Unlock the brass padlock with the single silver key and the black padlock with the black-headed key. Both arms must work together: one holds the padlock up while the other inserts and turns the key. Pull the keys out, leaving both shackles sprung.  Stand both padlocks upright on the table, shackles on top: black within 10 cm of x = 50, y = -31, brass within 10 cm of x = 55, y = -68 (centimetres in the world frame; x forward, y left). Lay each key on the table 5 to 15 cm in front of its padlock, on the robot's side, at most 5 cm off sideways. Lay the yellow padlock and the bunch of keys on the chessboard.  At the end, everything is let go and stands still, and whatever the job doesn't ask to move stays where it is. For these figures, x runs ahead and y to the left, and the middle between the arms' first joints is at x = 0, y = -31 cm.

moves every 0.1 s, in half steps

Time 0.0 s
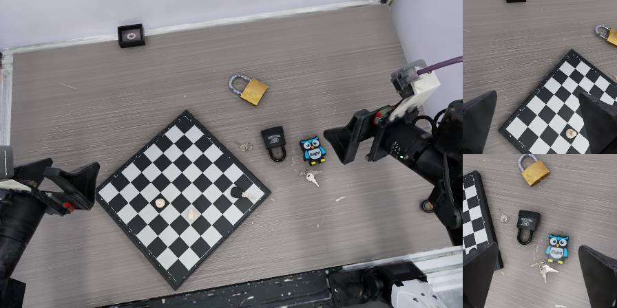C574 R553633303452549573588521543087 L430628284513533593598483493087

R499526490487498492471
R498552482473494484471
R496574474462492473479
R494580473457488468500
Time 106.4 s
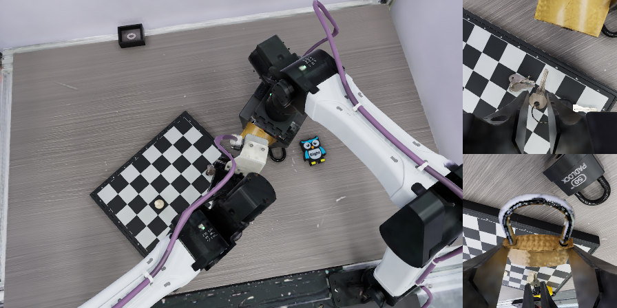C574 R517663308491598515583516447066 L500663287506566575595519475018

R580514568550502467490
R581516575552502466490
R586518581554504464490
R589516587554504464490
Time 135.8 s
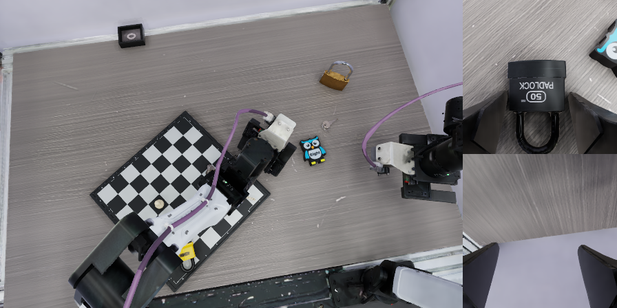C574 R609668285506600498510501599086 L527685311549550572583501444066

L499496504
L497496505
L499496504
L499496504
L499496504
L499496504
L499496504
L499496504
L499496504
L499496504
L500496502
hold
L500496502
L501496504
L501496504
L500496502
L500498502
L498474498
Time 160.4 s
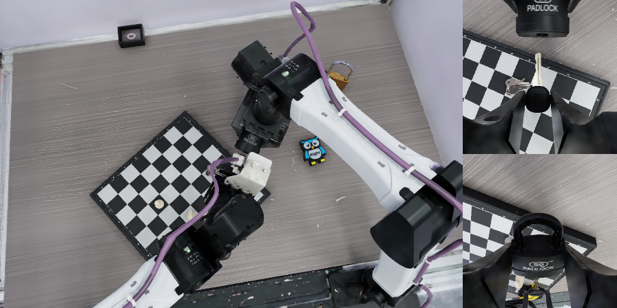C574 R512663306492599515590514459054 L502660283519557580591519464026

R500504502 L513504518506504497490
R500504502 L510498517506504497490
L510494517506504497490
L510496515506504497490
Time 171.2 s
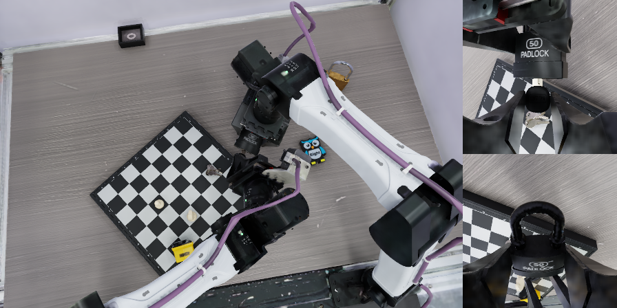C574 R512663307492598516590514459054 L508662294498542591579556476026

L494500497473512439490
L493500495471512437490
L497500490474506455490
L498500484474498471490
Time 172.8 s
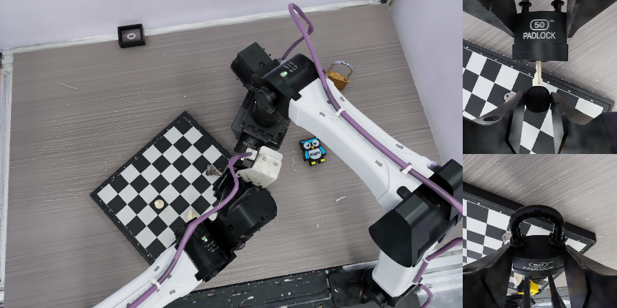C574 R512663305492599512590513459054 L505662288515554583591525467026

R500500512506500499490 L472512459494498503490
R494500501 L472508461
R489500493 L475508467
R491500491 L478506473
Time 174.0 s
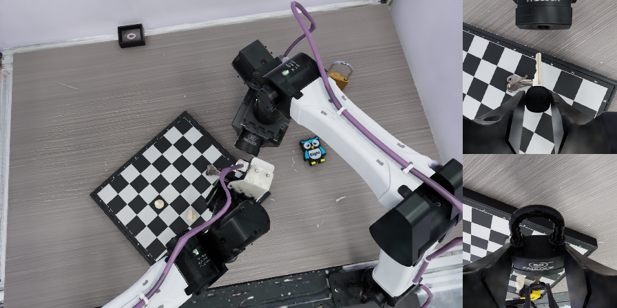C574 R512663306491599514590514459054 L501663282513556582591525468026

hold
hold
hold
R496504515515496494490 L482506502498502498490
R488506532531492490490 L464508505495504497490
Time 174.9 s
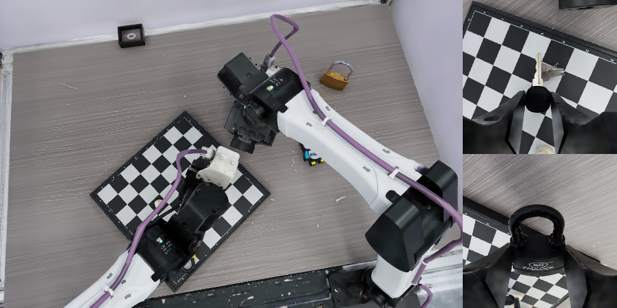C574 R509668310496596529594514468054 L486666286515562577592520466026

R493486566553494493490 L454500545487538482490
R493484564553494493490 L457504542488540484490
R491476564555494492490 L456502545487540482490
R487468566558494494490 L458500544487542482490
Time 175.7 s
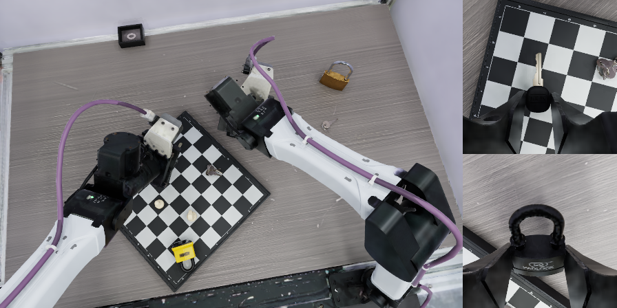C574 R506674320500580560598512484054 L466670297535569564587502450026

R478460590580492493490 L529488508501522494490
R477454594582494495490 L524488513503516495490
R475450596584494496490 L520490515503514495490
R475450596584496496490 L516492512503510495490
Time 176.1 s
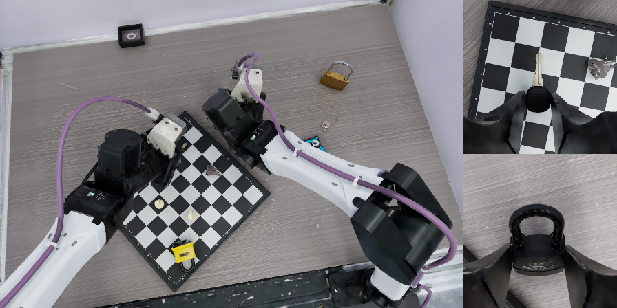C574 R503676328497561579599510497054 L469669297539569561584501445026

R475458594582496497490 L511494509502508498490
R478472588580498495490 L505494505
R481478579578498493490 L501496504
R486474571570500498490 L498498502
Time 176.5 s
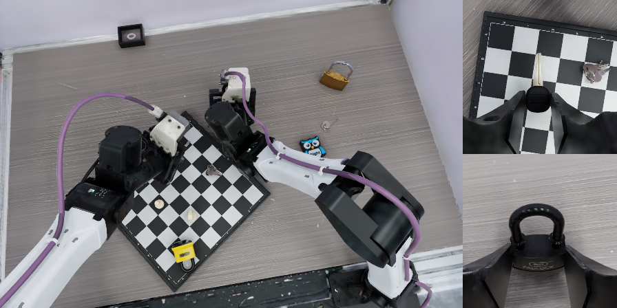C574 R499679339492536593600503507054 L470668298542567561582500442026

R489464562561502504490
R496470547547504504490 L498502498
R503474538537506505490 L498502498
R506476529529508506490 L498502498
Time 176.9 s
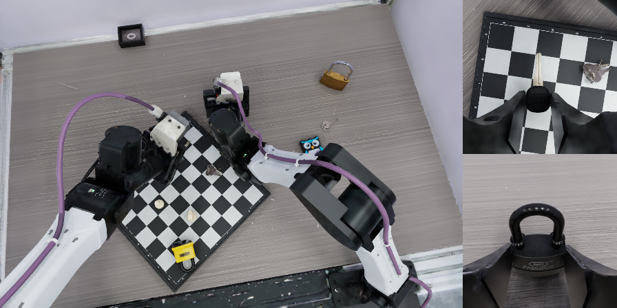C574 R496679344489519598599500511054 L470668298542567561582500442026

R508482525521508505490 L498502498
R507486523517508506490 L498502498
R509492523513508506490
R509498521511508507490
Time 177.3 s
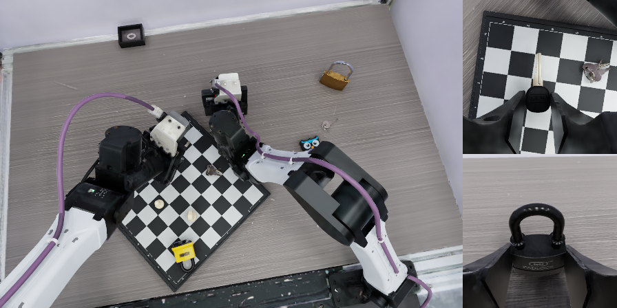C574 R495679345489515598599500511054 L470668298542568560582500442026

R509500519509508507490
R512500514509508505490
R514500512507508505490
R516500512506508503490
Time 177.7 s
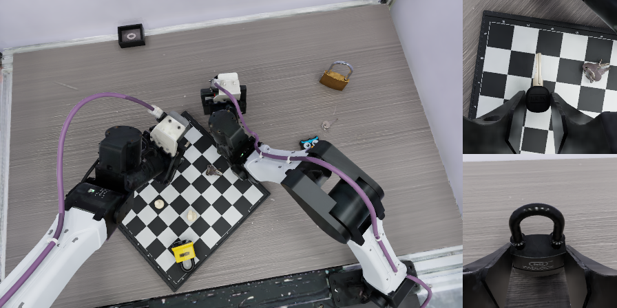C574 R494679346489514598599501511054 L470668298542568560582500442026

R516500510506508503490
R516500510506508503490
R516500510506506503490
R513500508504506501490
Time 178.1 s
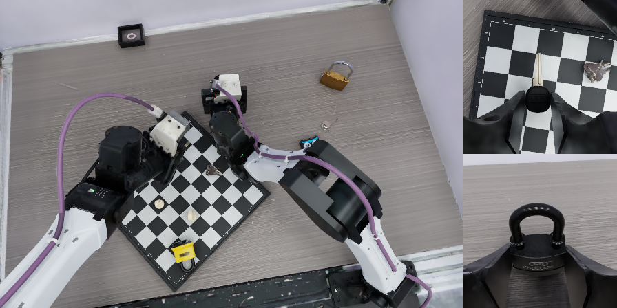C574 R494679347490512599599502510054 L470668298542568560582501443026

R513500506
R511500505
R506500501
hold
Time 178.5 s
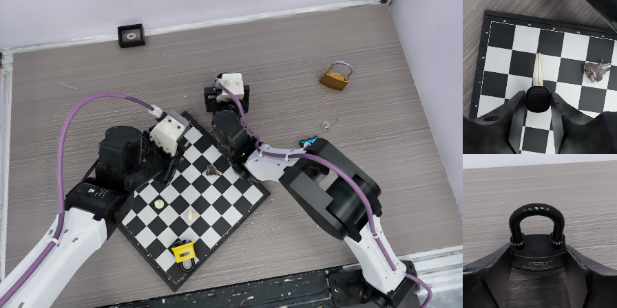C574 R496679348492511599600502508054 L470668298542568561582501443026

hold
R497498496
R498500498
hold
R498500498
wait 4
R498500498500498500534
R498498498500498500534
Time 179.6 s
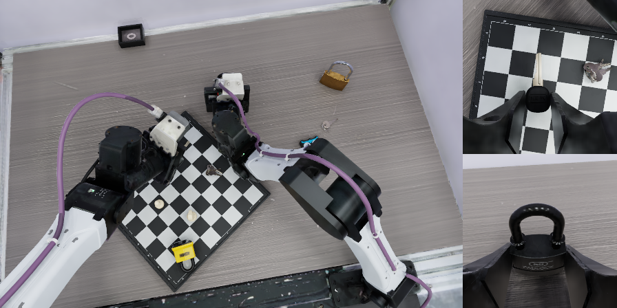C574 R496679348492511599600502507069 L470668298542568561582501443026

R498500498500498500532
hold
hold
hold
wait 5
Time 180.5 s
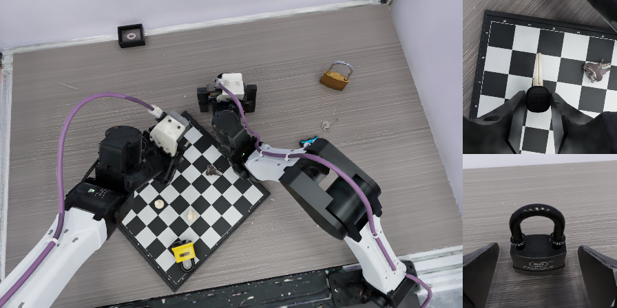C574 R496679348492511599600502508086 L470668298542568561582501443026

R505490481
R511478466
R529466445
R538440440505504505500
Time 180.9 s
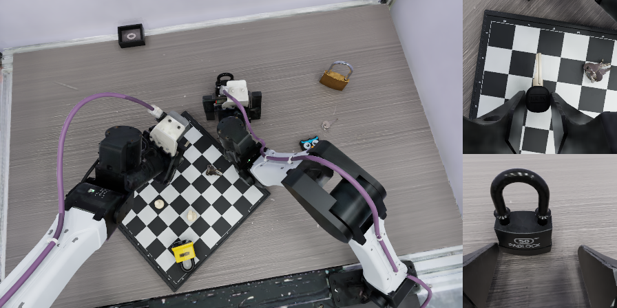C574 R501682343492515599600498508086 L470668298542568561582501443026

R538426438507504509500
R544426441510510511500
R555442444507514509500
R561454447507518507500
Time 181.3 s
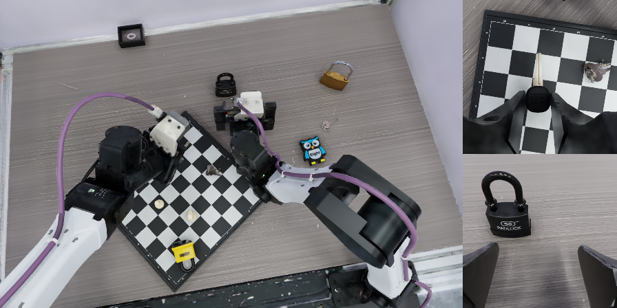C574 R508675333494514599600498507086 L470668298542568561582501443026

R570462450505520507500 L522488515500502500490
R572462454507522509500 L543476532500506500490
R577462455507522509500 L562464550500508500490
R578464465508522511500 L576472564502510500490
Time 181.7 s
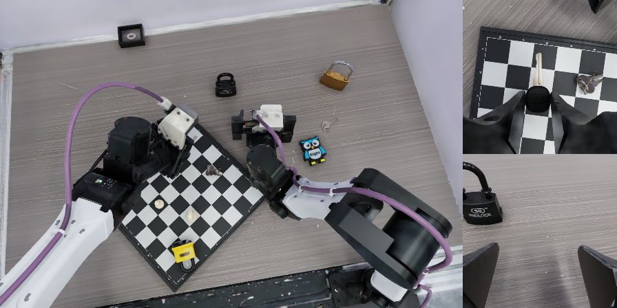C574 R520672325501513599600496499086 L476665302544567559580500440026

R579468475506520511500 L575490562502508500490
R582470482506520511500 L575510558498508500490
R567476491505518509500 L557516545
R572480506505520509500 L555518549500504502490
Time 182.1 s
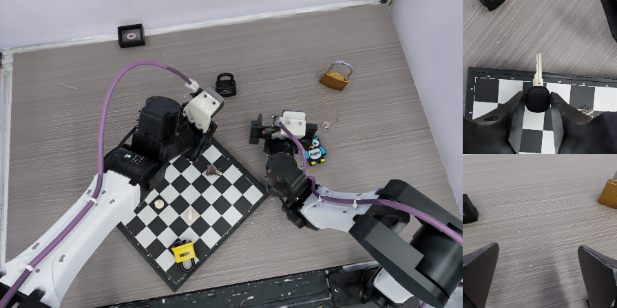C574 R530669322507512599600498493086 L486667310547568556577500436026

R569484519505518509500 L556522551502504502490
R580486525503520508500 L567528559502506500490
R566486521503514508500 L558526551502506500490
R545484532505512507500 L546532542504506499490
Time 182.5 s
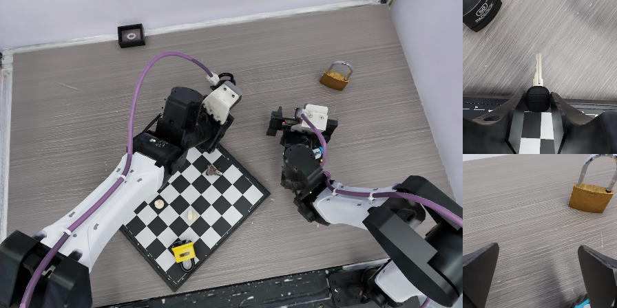C574 R541669325516512598599498484086 L494672315548569554575499434026

R528490539503508508500 L535528535506504499490
R522492545503508506500 L534524538508504497490
R517494550503506506500 L536522539510506497490
R512502545501506504500 L533516536510506497490
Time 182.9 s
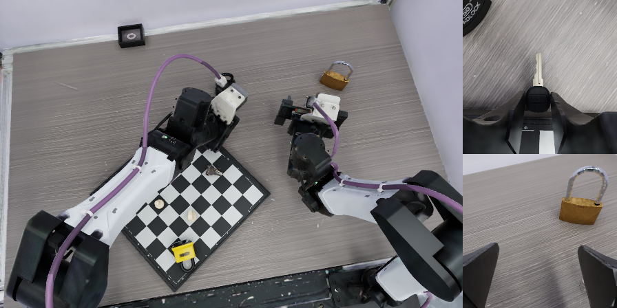C574 R546666330520510597598502479086 L497679317548571552575499433026

R507510533 L531506532512506496490
R501510522 L526500529512504496490
R496508515 L524498527512504496490
R495510511 L522500525512504496490
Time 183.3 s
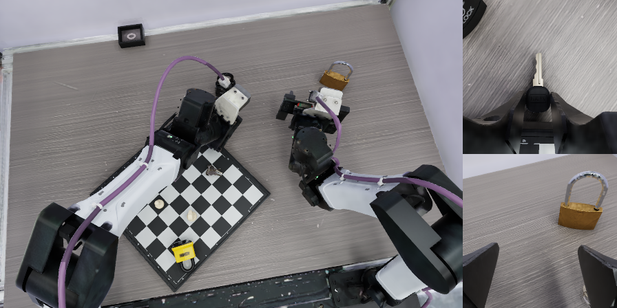C574 R547666333521510597598502478086 L498683319548571552574499433026

R495510509 L519506524510504497490
R495510509 L517508522510504497490
R495510509 L517508520508504497490
R497510506 L517504518508504497490
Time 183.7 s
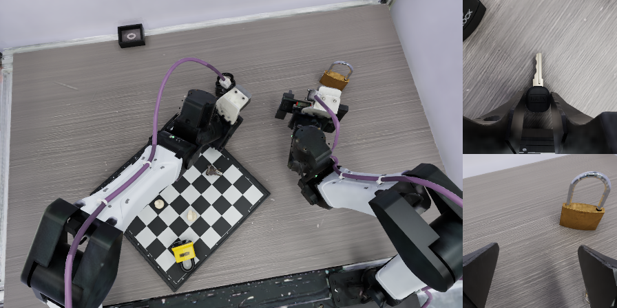C574 R547667334521510597598502479086 L499684320549570553574499433026

R499508504 L514500516508504497490
R500504502 L514498514508504497490
R500500502 L514496514506504499490
L514498512506504499490
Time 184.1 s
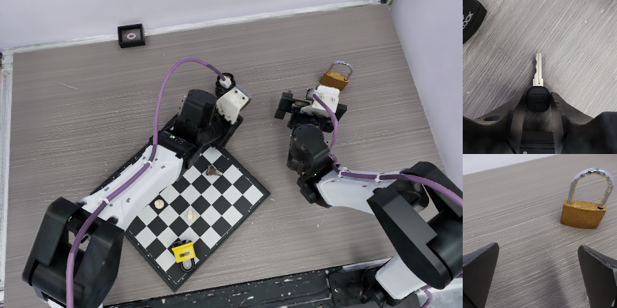C574 R547667334521511597598502478086 L499685320549569553574499433026

L512498512506504499490
L512498510506504499490
L510494511
L507490509
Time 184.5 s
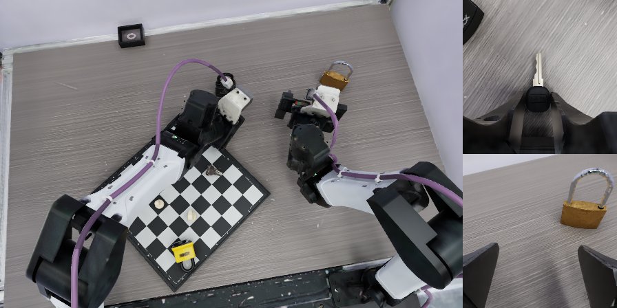C574 R547667334521511597598502478086 L500685321549568554574500432026

L505490507
L503496504
hold
hold
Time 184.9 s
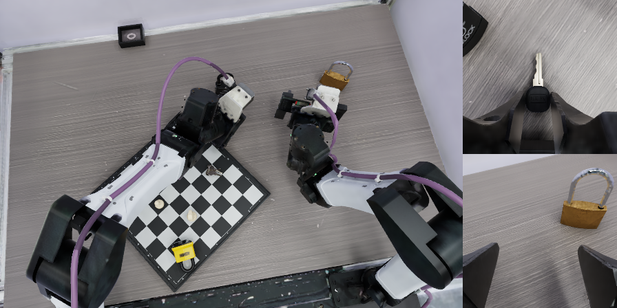C574 R547667334521511597598502478086 L501684322550567555573501432026

L499504496
L499502496
L499502496
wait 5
L500502498498500500533
L500502498498500500533
L500502498498500500530
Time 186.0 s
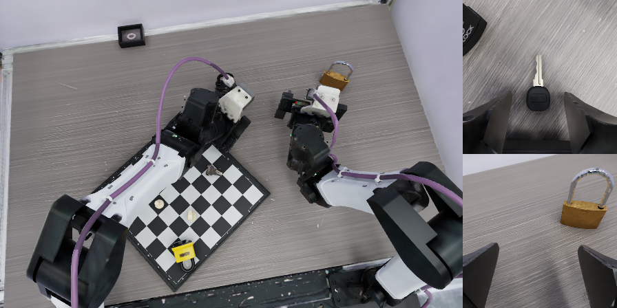C574 R547667334521511597598502478086 L501684322550567554573501431056

hold
hold
hold
hold
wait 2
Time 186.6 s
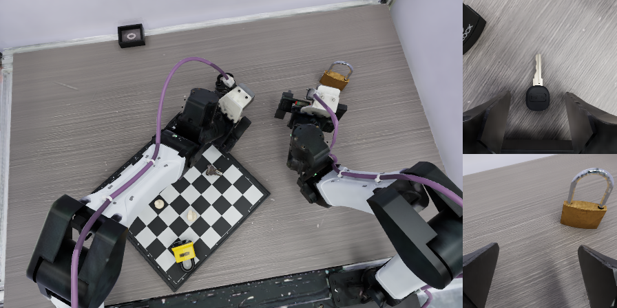C574 R547667334521511597598502478086 L501684322550568554573501431058

hold
hold
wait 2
L495480497
L493462493
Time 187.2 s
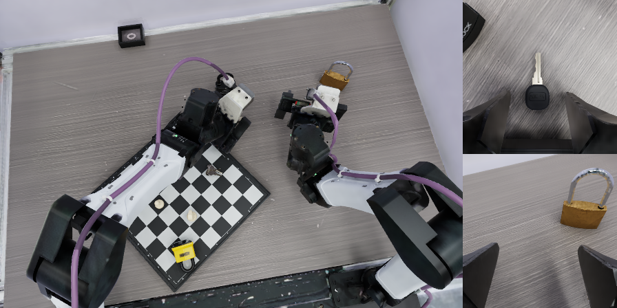C574 R547667334521511597598502478086 L501685321550568553573500431058

L483428480
L475390469
L468350458508498497500
L475364467509498495500
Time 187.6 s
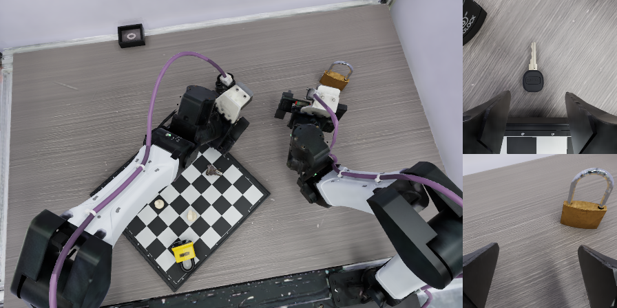C574 R547667334521511597598502478086 L499674318550569553573500431058

L468376456508500497500
L470440460
L472484461492500503500
L478500473494500503500
